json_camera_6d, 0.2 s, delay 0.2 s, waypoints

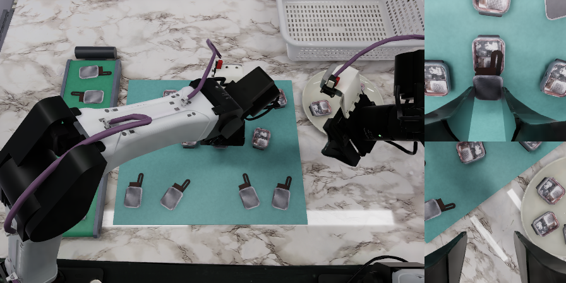R 233 -9 652, -53 -2 85, 57 -75 34, 59. L 19 -15 735, -1 -8 100, 100 2 1, 34. Camera 704, 1 -40 -92
{"right": {"position": [0.233, -0.009, 0.652], "rotation": [-0.629, -0.665, -0.404, 0.572, -0.747, 0.340], "gripper": 0.059}, "left": {"position": [0.019, -0.015, 0.735], "rotation": [0.019, -0.997, -0.081, 1.000, 0.018, 0.014], "gripper": 0.034}}

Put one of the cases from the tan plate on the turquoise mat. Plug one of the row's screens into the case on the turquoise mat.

{"right": {"position": [0.232, -0.009, 0.653], "rotation": [-0.628, -0.666, -0.403, 0.571, -0.746, 0.343], "gripper": 0.060}, "left": {"position": [0.024, -0.018, 0.737], "rotation": [0.018, -0.997, -0.078, 1.000, 0.017, 0.010], "gripper": 0.023}}
